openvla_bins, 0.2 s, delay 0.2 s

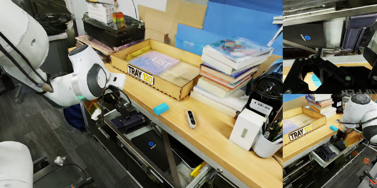R -75 84 840, 35 65 67, -51 -47 72, 84. Camera 573, 0 -80 -60

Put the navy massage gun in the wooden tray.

128 131 134 128 129 129 255
